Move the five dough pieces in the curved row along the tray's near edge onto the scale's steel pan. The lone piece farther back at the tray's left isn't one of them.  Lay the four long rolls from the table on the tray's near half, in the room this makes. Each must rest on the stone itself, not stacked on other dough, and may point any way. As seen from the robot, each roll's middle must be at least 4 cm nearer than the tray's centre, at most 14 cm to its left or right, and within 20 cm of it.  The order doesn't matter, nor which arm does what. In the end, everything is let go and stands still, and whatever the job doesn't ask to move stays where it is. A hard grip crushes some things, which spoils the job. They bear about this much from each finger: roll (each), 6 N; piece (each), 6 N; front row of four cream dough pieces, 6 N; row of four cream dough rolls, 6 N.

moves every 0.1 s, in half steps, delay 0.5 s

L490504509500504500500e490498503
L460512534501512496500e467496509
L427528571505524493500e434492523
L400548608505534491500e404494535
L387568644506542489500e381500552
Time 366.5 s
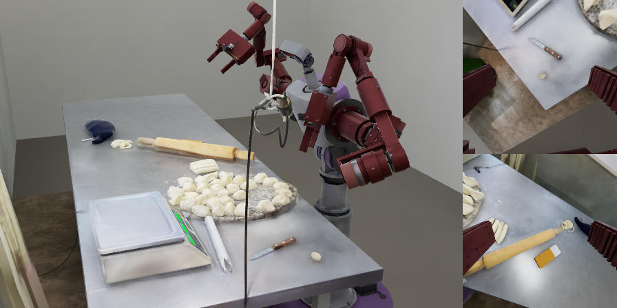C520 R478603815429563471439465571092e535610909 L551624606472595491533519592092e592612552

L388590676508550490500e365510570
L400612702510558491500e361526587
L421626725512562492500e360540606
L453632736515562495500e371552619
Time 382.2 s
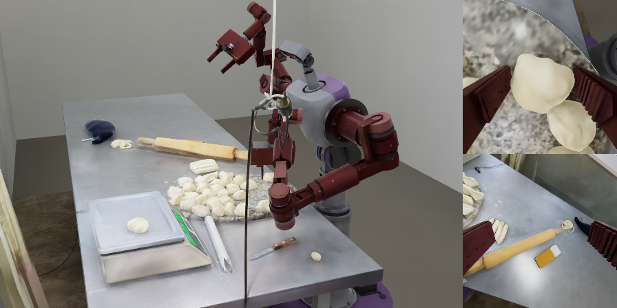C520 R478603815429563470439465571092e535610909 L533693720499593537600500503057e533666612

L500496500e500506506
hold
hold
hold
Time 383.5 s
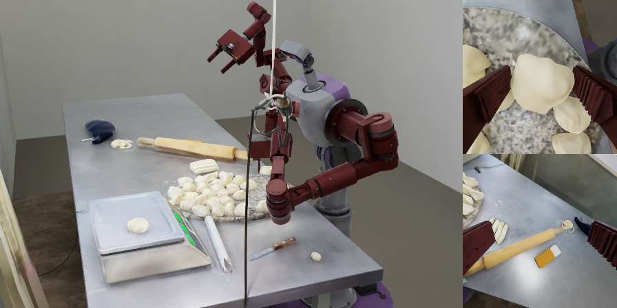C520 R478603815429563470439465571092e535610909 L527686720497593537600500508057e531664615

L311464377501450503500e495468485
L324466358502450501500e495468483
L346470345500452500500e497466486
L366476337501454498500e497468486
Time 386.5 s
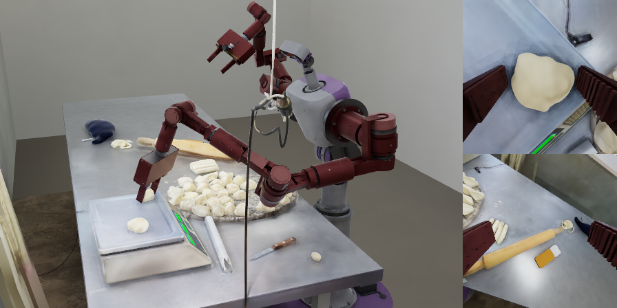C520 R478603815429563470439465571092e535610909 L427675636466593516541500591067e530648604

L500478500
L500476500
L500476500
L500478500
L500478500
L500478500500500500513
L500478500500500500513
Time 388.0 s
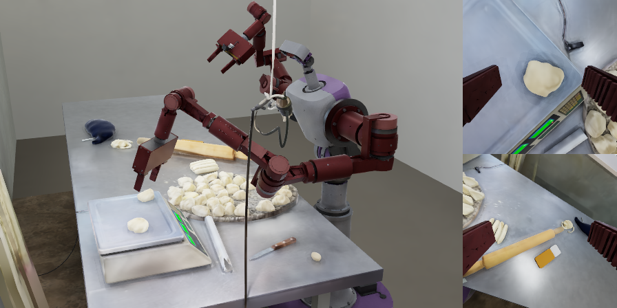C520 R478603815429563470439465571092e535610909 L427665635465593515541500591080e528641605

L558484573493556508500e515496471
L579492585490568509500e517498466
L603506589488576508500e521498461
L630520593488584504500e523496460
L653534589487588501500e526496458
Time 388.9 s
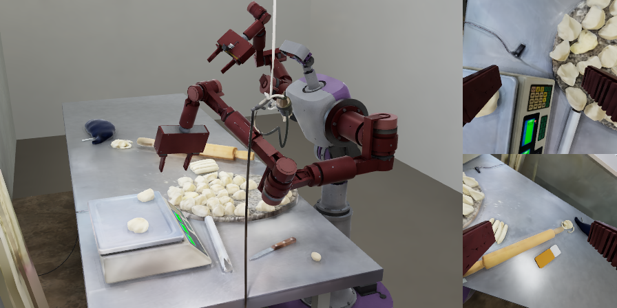C520 R478603815429563470439465571092e535610909 L451661662474592529591514539080e533640595

L685554507497572486500e524498469
L666546495499562485500e523498472
L638534489499550485500e518498479
L605524488500536487500e514500484
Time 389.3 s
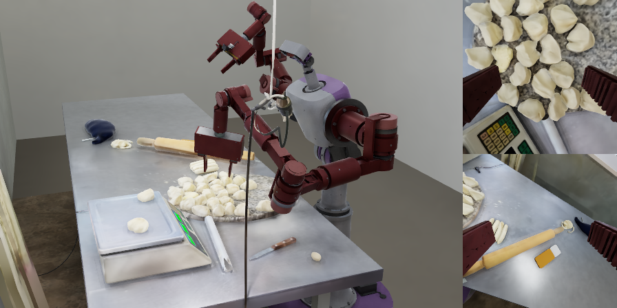C520 R478603815429563470439465571092e535610909 L489672677497595532595512471080e539639587

L560512492501520492500e510500491
L520504497501506498500e504500495
L504502500
hold
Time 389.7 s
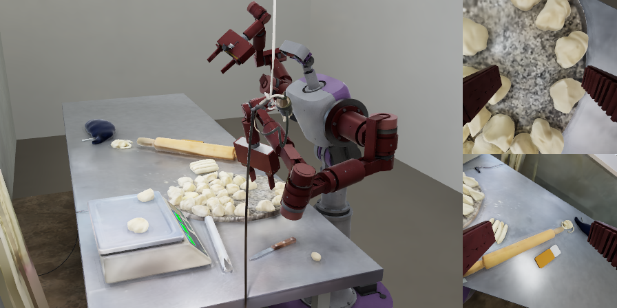C520 R478603815429563470439465571092e535610909 L527683678523594525568503427080e544638580

hold
hold
L498510499500500500485
L496520500500500500485
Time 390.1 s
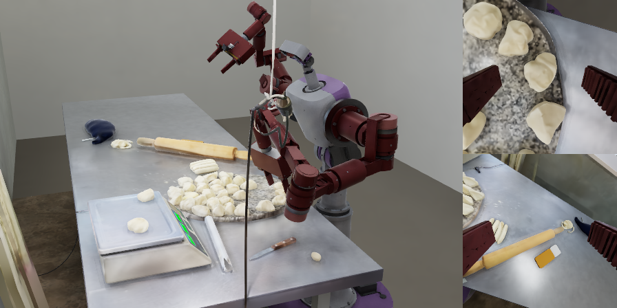C520 R478603815429563470439465571092e535610909 L539686677530593521558500419080e546638579

L497522501501500498495
L500522500
L502524501
L503522503e500528506
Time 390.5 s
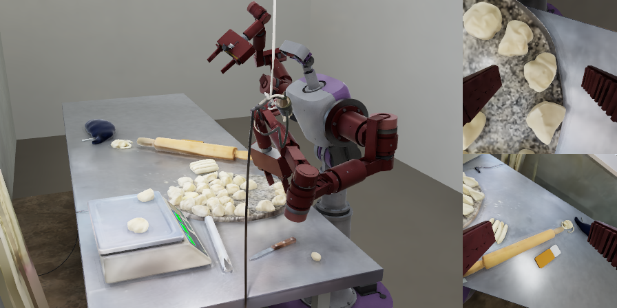C520 R478603815429563470439465571092e535610909 L538686676530593521558500419075e546639578

L505522504e499530508
L509522505
L509522505
L507522505
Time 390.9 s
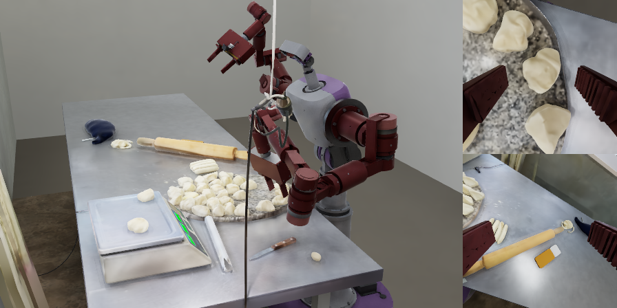C520 R478603815429563470439465571092e535610909 L538691677531593522558500419066e546642578

L505516504
L503510503e499522508
L501504503498500499480e500520506
L502502501498500499480
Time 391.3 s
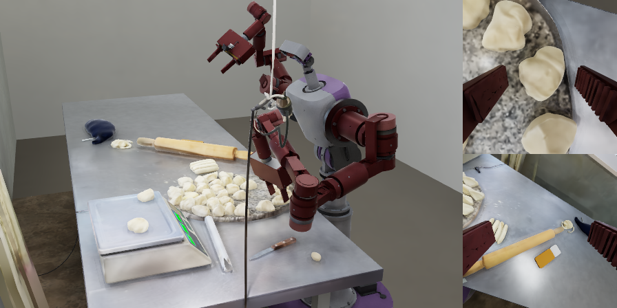C520 R478603815429563470439465571092e535610909 L539695677531593522558500419066e547646579

L502500501500500500494
hold
hold
hold
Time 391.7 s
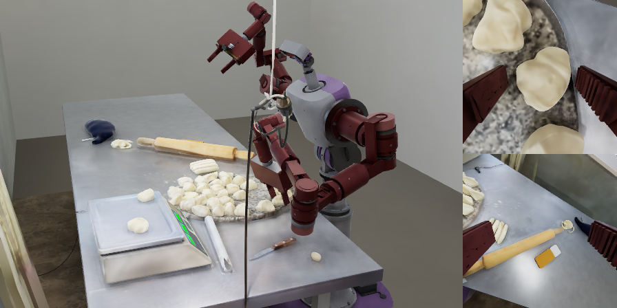C520 R478603815429563470439465571092e535610909 L540698678531593522558500419059e547649579

L500494500
L500488500
L498482499
L500478500
L500476500
L500476500e495504507
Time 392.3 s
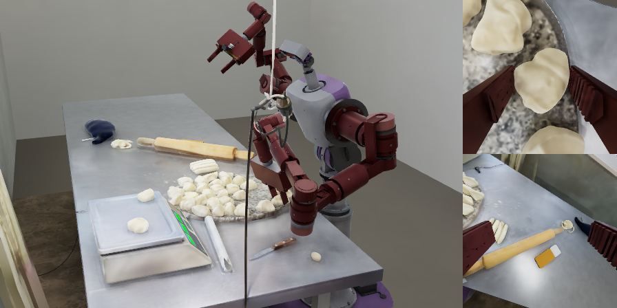C520 R478603815429563470439465571092e535610909 L540698678531593522558500419049e547650580

L500476500e495506507
L499476502
L499476502
L500476500
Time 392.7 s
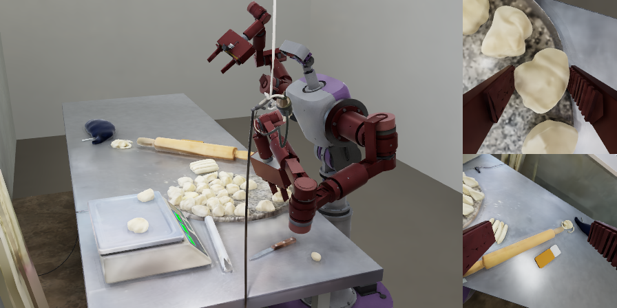C520 R478603815429563470439465571092e535610909 L540695678531593522558500419049e546649580

L500476500
L500476500
L498486499e496506505
Le499512504
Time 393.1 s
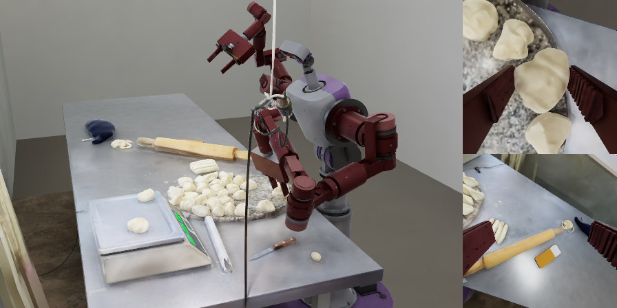C520 R478603815429563470439465571092e535610909 L540689678531593522558500419049e545648581

hold
hold
hold
L491498501499496502500e500500500
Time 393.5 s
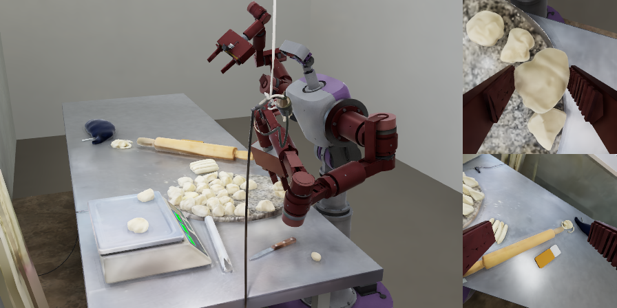C520 R478603815429563470439465571092e535610909 L540685678531593522558500419049e544645582

L463494503499484502500e499498502
L424488504500470504500e497494503
L387480499500456506500e494492504
L359472490500444506500e491488507
L337468478500434506500e490486509
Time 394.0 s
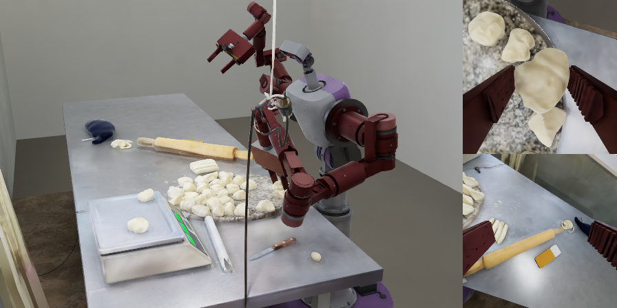C520 R478603815429563470439465571092e535610909 L540684678530593522559500419049e544646582

L325464461500428504500e490484509
L316460443502422505500e488482510
L320460423502420505500e488482510
L329462403502418501500e487480512
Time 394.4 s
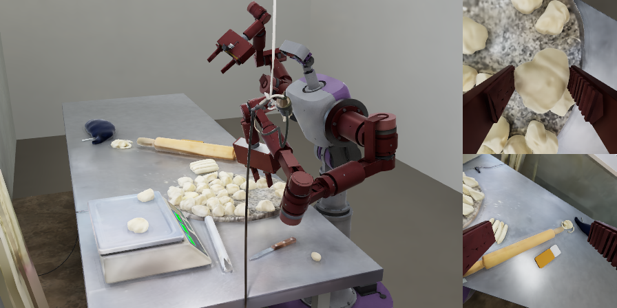C520 R478603815429563470439465571092e535610909 L521681678521594528578501438049e543645583

L343464389504420500500e487480512
L362470378504424500500e490482509
L383476373505426498500e490482509
L408482381503434497500e493484508
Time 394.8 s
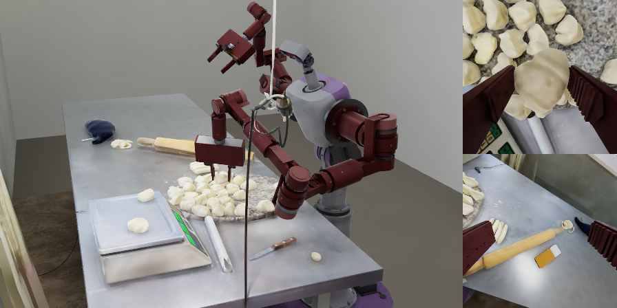C520 R478603815429563470439465571092e535610909 L482673668499594534599505490049e541641585

L430490389503444497500e493486508
L450492409503454497500e496490505
L467496432503466499500e496492505
L482498461502482501500e499498502
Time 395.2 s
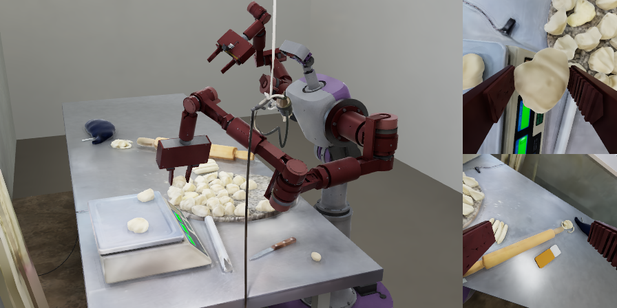C520 R478603815429563470439465571092e535610909 L450666643479593530587503549049e538637587

L495500485501494498500e499498502
hold
hold
hold
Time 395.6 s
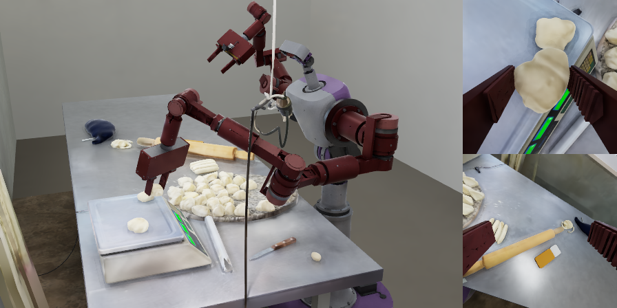C520 R478603815429563470439465571092e535610909 L435664621471593522561500579049e537634589

hold
L500510500
L500518500
L500520500
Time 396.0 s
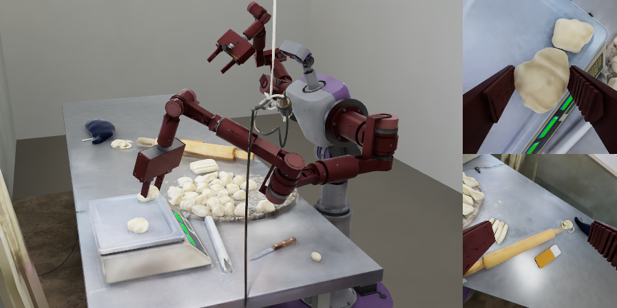C520 R478603815429563470439465571092e535610909 L434664618469593521556500583049e537634589

L500522500
L500524500
L500522500
L500522500
L501522498
L501522498
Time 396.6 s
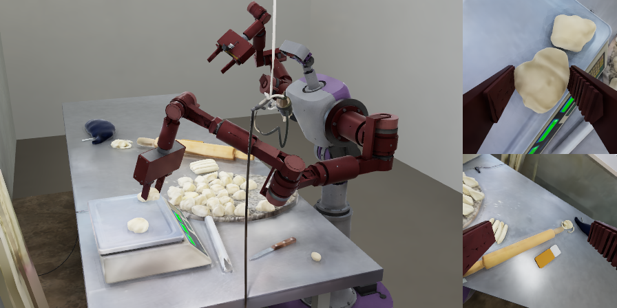C520 R478603815429563470439465571092e535610909 L434666619470593521557500582049e537636589

L500522500
L500516500
L501512498
L501506498500500500511
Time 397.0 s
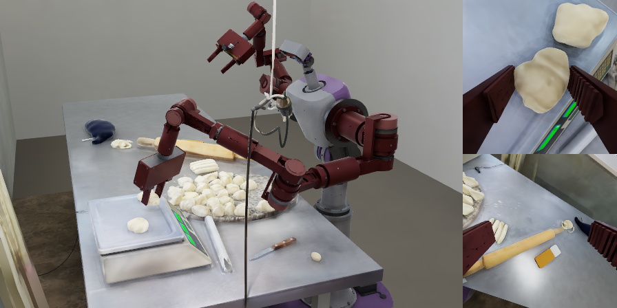C520 R478603815429563470439465571092e535610909 L434671619470593521557500582049e538638588

L500502500500500500511
hold
hold
hold
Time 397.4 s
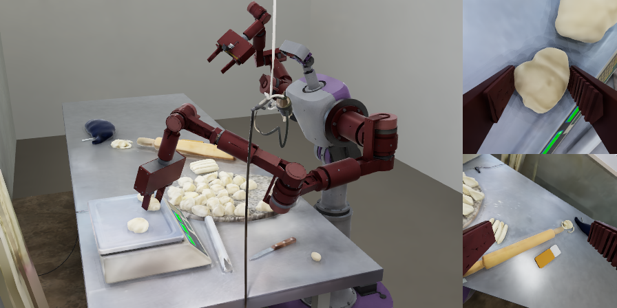C520 R478603815429563470439465571092e535610909 L434675619470593521557500582049e538641588

hold
L500494500
L500486500
L500480500
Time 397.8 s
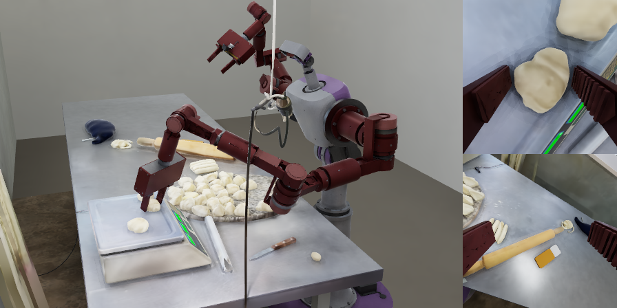C520 R478603815429563470439465571092e535610909 L434675619470593521557500582059e538641588

L500478500
L500476500
L499476502
L499478502
L500476500
L500476500500500500520
L499476502500500500520
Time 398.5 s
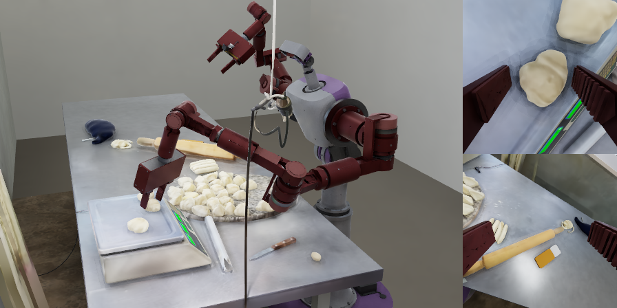C520 R478603815429563470439465571092e535610909 L434672618469593521556500583059e538639588

L500486500499500502505
L500496500
hold
hold
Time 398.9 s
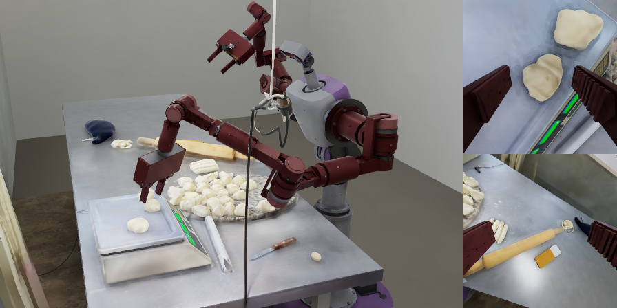C520 R478603815429563470439465571092e535610909 L434667618470593521556500583067e537636589

hold
L500500506500502500500e499498504
L502500522498510499500e495498507
L509500544496522500500e491496512
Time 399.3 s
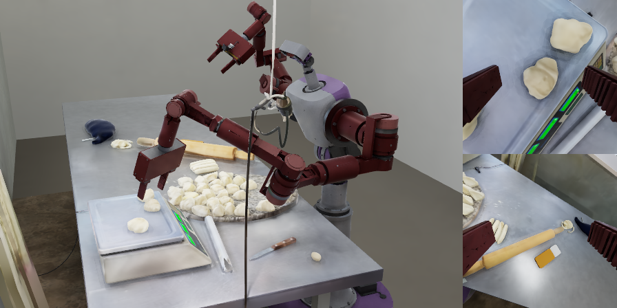C520 R478603815429563470439465571092e535610909 L434664619469593521557500582080e537635589

L514500567493532502500e490496515
L520502584493542502500e486494520
L529502600491552501500e484494526
L539504613489558500500e482492532
L550506623489566500500e480490535
L563510630489572502500e480490537
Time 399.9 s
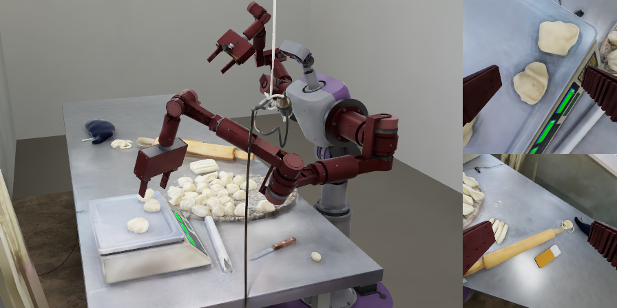C520 R478603815429563470439465571092e535610909 L435665625471593522565502576080e536634591

L573514631489576502500e481490540
L586516632489582500500e479488546
L597520625488586498500e479488550
L607524619489590496500e479488552
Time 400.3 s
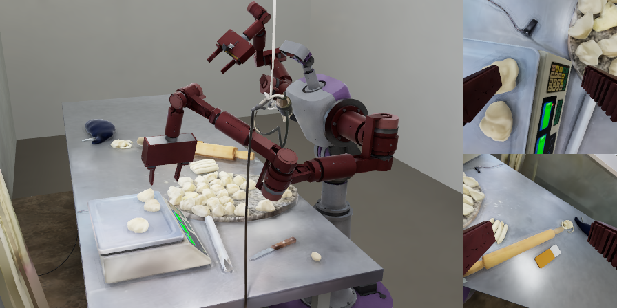C520 R478603815429563470439465571092e535610909 L442665647480595526590507542080e532633596

L616526607491588495500e481490551
L623528595491588495500e484490549
L625528583494590493500e485490552
L628528569493588489500e487490553
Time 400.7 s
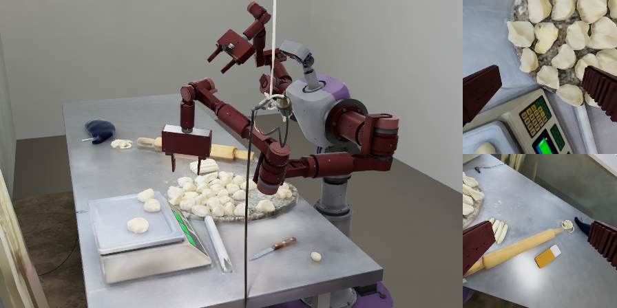C520 R478603815429563470439465571092e535610909 L459669675495597525598509482080e528631605

L625528553494584487500e489490552
L624528539495582485500e490490550
L616524526495578483500e493492547
L611522516495574483500e494492545
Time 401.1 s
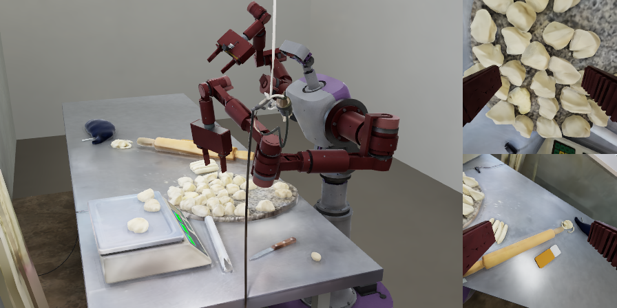C520 R478603815429563470439465571092e535610909 L485675697513598515564503423080e524628616

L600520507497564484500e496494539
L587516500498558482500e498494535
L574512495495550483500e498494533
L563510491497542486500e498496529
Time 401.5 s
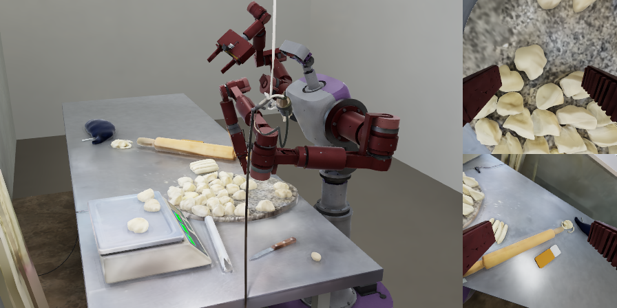C520 R478603815429563470439465571092e535610909 L512680708528596498504496400080e522626627

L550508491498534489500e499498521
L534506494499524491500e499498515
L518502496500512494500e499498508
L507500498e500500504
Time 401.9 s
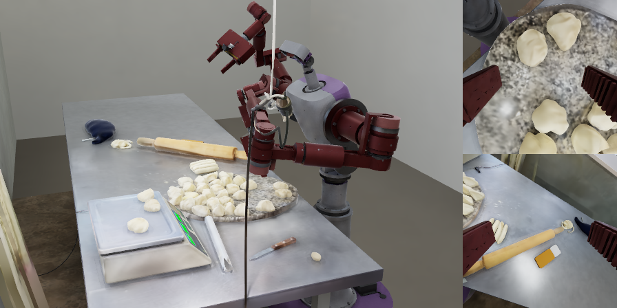C520 R478603815429563470439465571092e535610909 L532684709535592480457497410080e521625635

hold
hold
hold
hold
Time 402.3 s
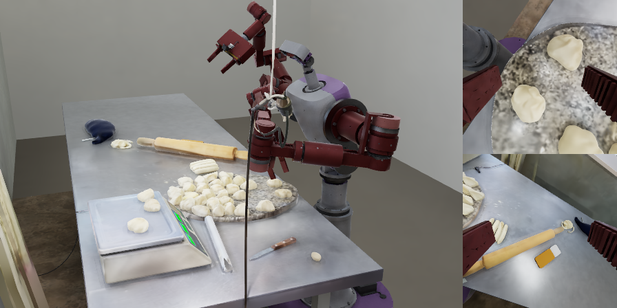C520 R478603815429563470439465571092e535610909 L542686707536589471438500422080e521624639

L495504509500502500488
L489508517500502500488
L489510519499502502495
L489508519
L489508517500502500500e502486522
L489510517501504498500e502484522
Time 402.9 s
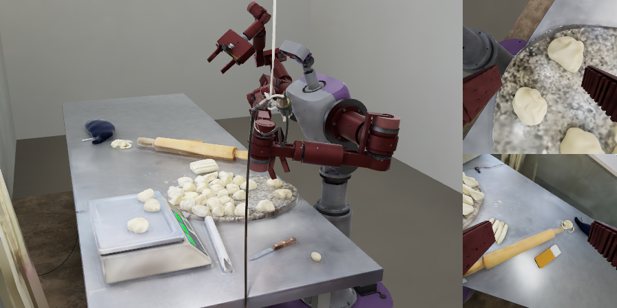C520 R478603815429563470439465571092e535610909 L542686707537588471437501422076e521624640

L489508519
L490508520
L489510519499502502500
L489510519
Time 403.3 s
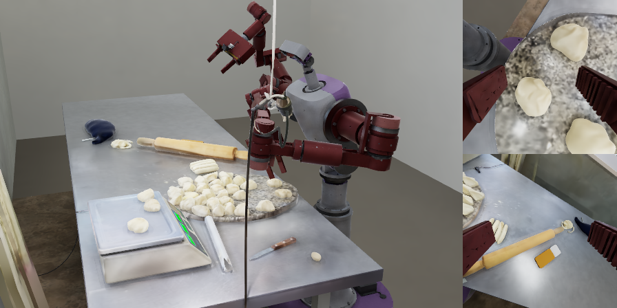C520 R478603815429563470439465571092e535610909 L540688711536588470436500423068e521624644

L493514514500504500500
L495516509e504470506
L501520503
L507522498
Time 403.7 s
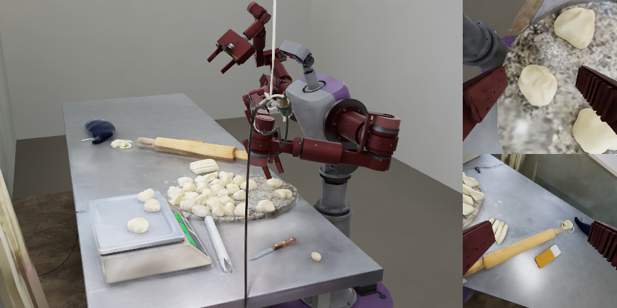C520 R478603815429563470439465571092e535610909 L537690715536588469434500425068e521622649

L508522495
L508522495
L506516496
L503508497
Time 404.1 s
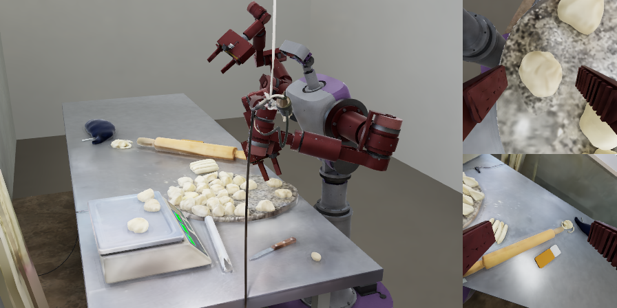C520 R478603815429563470439465571092e535610909 L536693717535589470433500425068e522615652

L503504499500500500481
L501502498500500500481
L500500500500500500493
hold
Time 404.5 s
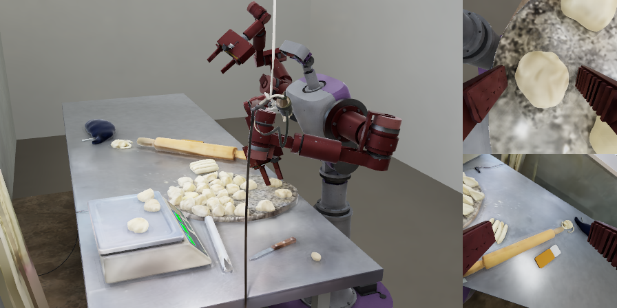C520 R478603815429563470439465571092e535610909 L538697716535588468433500426068e522618652

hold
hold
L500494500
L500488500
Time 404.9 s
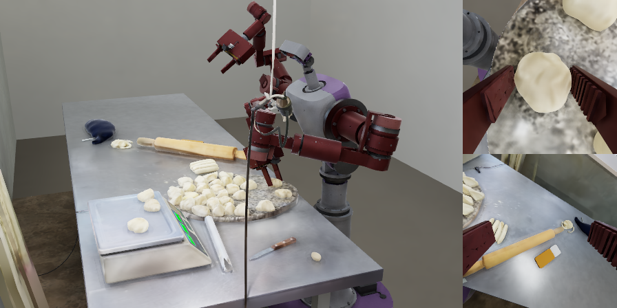C520 R478603815429563470439465571092e535610909 L538698716535588468433500426051e522619651

L500482500
L500478500
L500478500
L500478500
L500476500
L500476500
L498478499
